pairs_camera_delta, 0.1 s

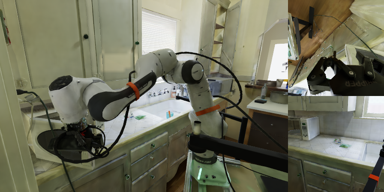R -236 237 619, 2 81 58, -100 -1 4, 65. Camera 581, 0 -97 -24

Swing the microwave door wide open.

position x=+7 y=+0 z=+2 rotation rx=+0.3 ry=-1.0 rz=-0.4
